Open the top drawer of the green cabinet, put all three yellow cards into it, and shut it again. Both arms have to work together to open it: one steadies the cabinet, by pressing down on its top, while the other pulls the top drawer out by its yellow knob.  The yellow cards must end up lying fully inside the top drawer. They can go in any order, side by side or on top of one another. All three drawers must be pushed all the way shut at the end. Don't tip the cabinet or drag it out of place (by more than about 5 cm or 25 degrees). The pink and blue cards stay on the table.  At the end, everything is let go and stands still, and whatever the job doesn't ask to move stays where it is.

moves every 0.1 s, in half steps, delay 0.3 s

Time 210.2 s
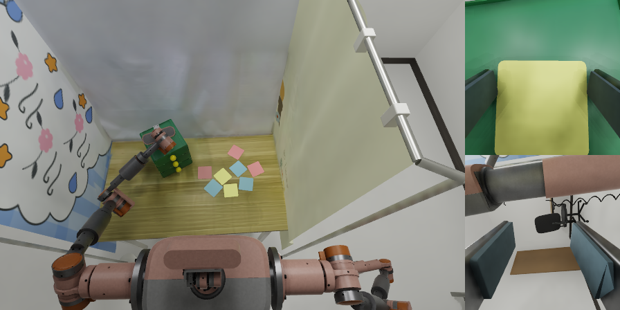C564 R608821251401498484500599484044e635771221 L409788411481588544592500540074e373755322

R511526477447534506500e483508493
R505524471441536512500e482508489
R495520468439540521500e479508488
R484516465438540528500e478508486
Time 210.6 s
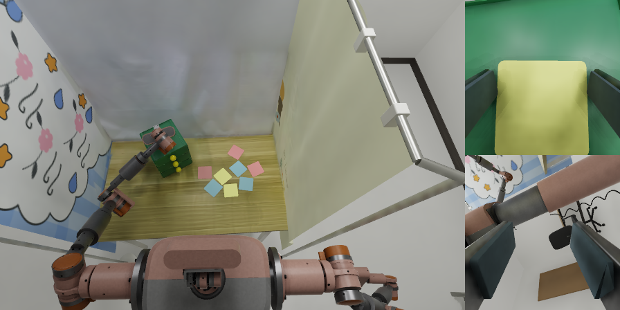C564 R612827247400497508493586449044e632773219 L409788411481588544592500540074e373755322

R471510466437540539500e477506483
R459504468439540549500e478506484
R448494473441538556500e476504481
R439484483448534564500e477500476
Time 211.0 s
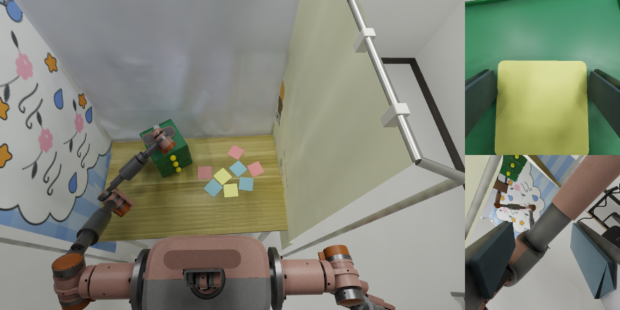C564 R609830240409488539460549422044e627774216 L409788411481588544592500540074e373755322

R436468499452538576500e480500477
R433460508464530580500e482496472
R443446526477528582500e474500473
R449438530487524579500e481498475
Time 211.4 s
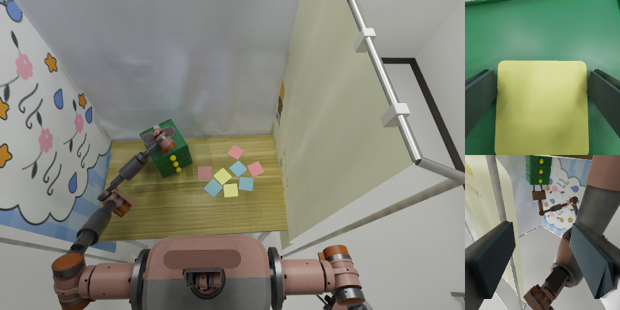C564 R595827236431472567433489427044e623776213 L409788411481588544592500540074e373755322

R460430537497520577500e483496476
R473426539506514574500e481498477
R484422539515512567500e481496477
R496420537519510561500e483494476
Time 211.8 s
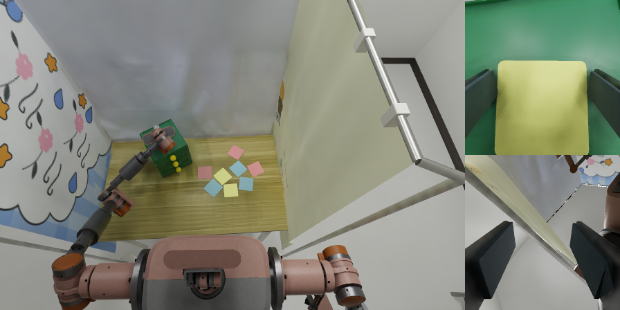C564 R585814242467450580444442441044e619775208 L409788411481588544592500540074e373755322

R505422532523508554500e484494478
R509428526526506544500e485496480
R513434521528504537500e486496484
R515442514525504529500e488496485
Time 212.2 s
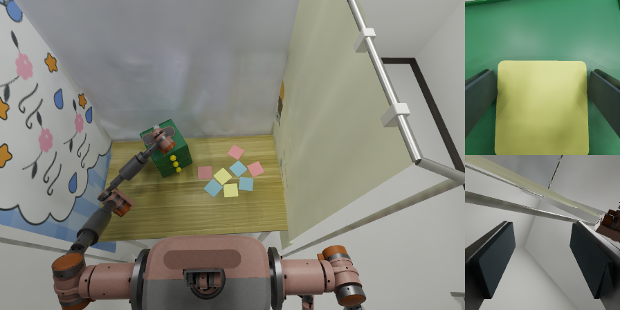C564 R583800249496433575469430436044e616774204 L409788411481588544592500540074e373755322

R513454508520502521500e491496486
R510468505515500514500e494496489
R507482502509500507500e496498495
R503492501e499498498
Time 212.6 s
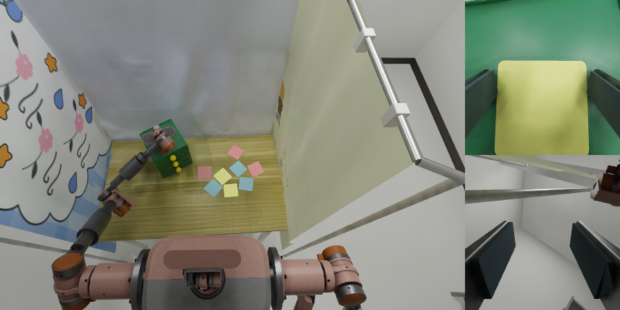C564 R586786253517422560486438423044e613774200 L409788411481588544592500540074e373755322

hold
hold
hold
hold
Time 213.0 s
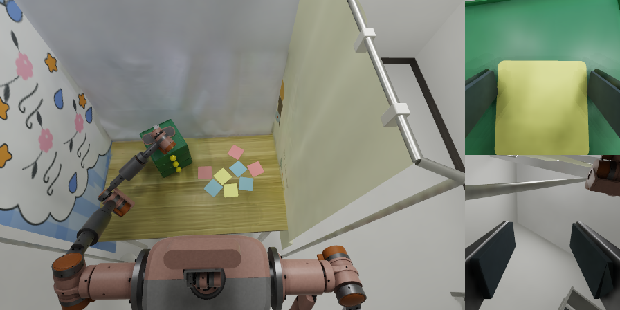C564 R587783253520420556488441420044e612773200 L409788411481588544592500540074e373755322

R497500503e498502501
R487502511500494500500e497504503
R473504520501488502500e494508506
R458504531501482502500e489512510
R442504541503476501500e486514513
R430504549502470499500e482518517
R416504557502464499500e481520519
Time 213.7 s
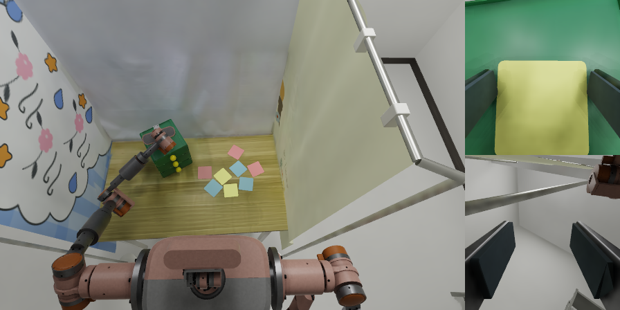C564 R581784257516420558495441420044e611775201 L409788411481588544592500540074e373755322

R404504559502462499500e477524525
R390504561499458498500e474526528
R378504563499454496500e472526531
R369504562500452494500e468528536
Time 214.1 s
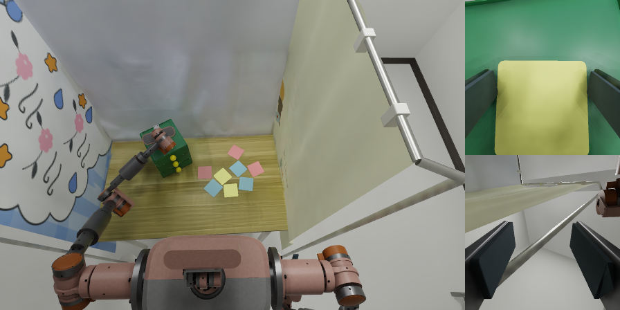C564 R564785268501419559517442420044e607779205 L409788411481588544592500540074e373755322

R360502559499452492500e465528540
R353504557499450490500e464528542
R347506553495450487500e463528547
R342510550494452483500e462526549
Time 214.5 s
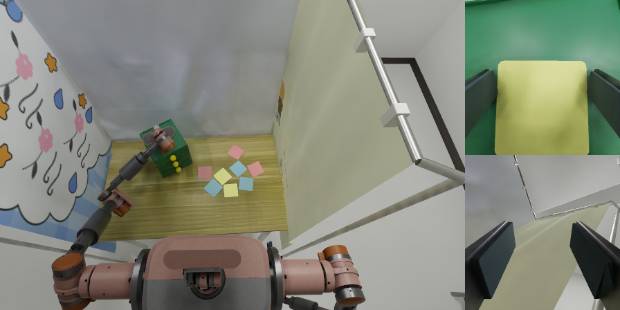C564 R536786281476421556542439432044e601784212 L409788411481588544592500540074e373755322

R343514548493452479500e459524552
R342518546492456477500e459522552
R346524545491460474500e458520555
R353528546490462470500e458518557
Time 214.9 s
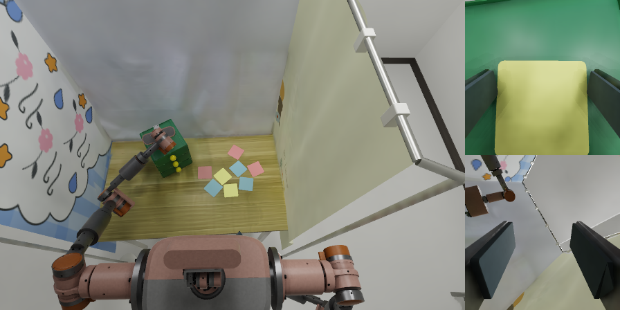C564 R502788291447428545556430455044e593789221 L409788411481588544592500540074e373755322

R362532548489468468500e458514557
R370536553488474466500e457512559
R380538558488480464500e457508559
R394538566488486464500e459506559
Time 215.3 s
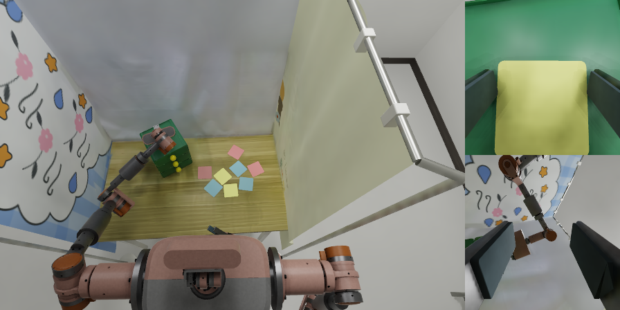C564 R470795301422446531549416478044e585793233 L409788411481588544592500540074e373755322

R407536572488492464500e459502559
R417532579488500466500e458500557
R432528585489504468500e460498556
R445522591490508470500e462494555
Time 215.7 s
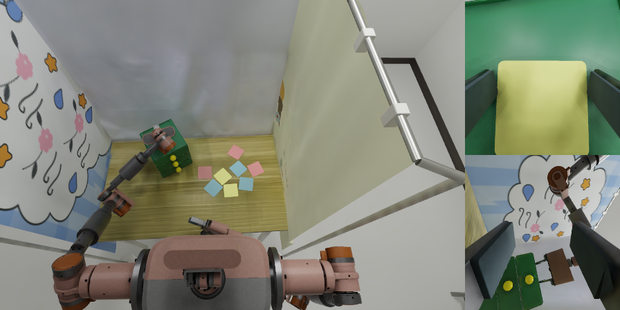C564 R449803312408470526529405492044e577795244 L409788411481588544592500540074e373755322

R455514596492514471500e463492551
R466504598493518475500e464490548
R476494597495520479500e465490546
R486486594494522483500e468488543
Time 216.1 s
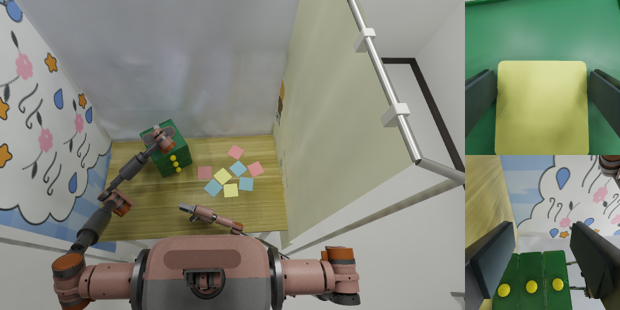C564 R435810333406498533503400502044e568794256 L409788411481588544592500540074e373755322

R493480591497524486500e471488540
R498476585498524488500e473488537
R501470576497522492500e476488534
R504468566501520496500e478488529
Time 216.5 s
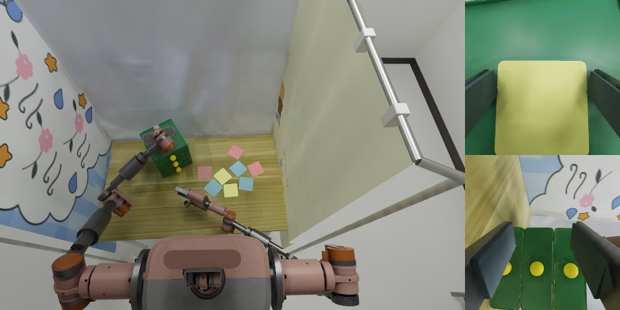C564 R432809351412511546491401507044e562792264 L409788411481588544592500540074e373755322

R508468559502518495500e481488525
R509472550502516495500e484490520
R507476538498514501500e486492515
R505480526502508499500e491494511
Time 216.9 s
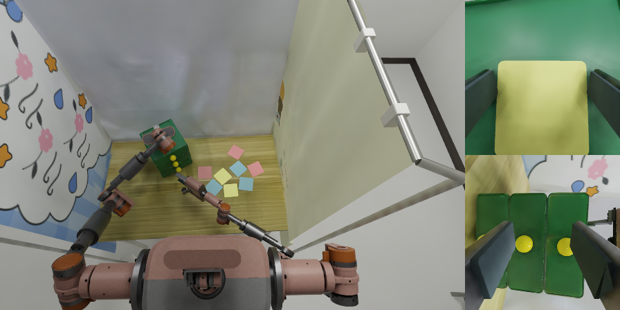C564 R433804366421517559487401511044e557789271 L409788411481588544592500540074e373755322

R503488514502504499500e494496508
R500496506e497498503
hold
hold
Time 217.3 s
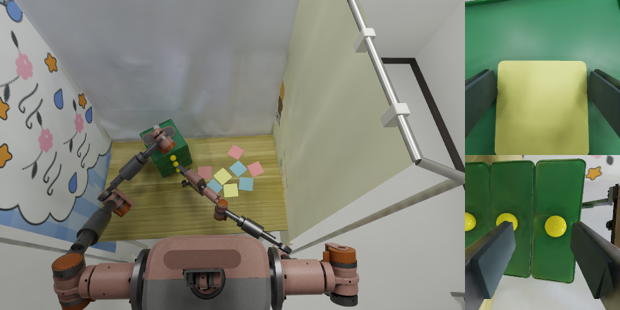C564 R435799374427517566487401512044e555788274 L409788411481588544592500540074e373755322

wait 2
R488498515501498496500
R476496529503494490500
R469492540505492490500
R466492541504490488500e487462572
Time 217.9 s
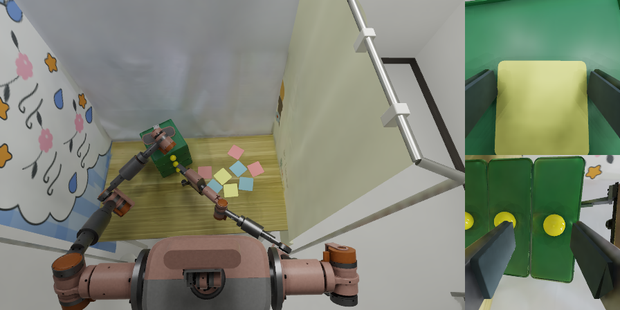C564 R434799375427518566487402512044e554786277 L409788411481588544592500540074e373755322

R472494535504490488500
R475494526503492490500
R481498519505494490500
R486500515505494490500
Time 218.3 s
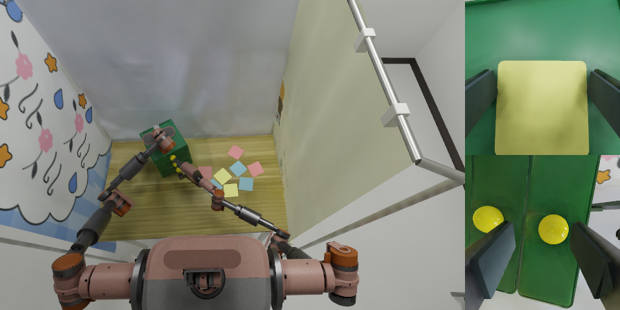C564 R428798383425522562478403508044e553781289 L409788411481588544592500540074e373755322

R489500510506496492500
R491500510506496492500
R496500506
hold
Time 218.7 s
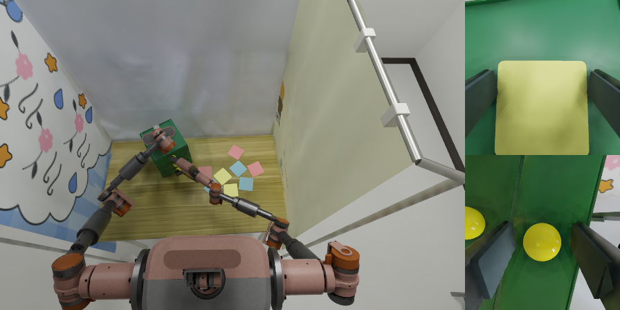C564 R424797386424525559471404503044e552775299 L409788411481588544592500540074e373755322

R500500500502500499495e497504492 L500502500
R500500500500500500495e495504491
R503502501498500501494
R499500498500500500494
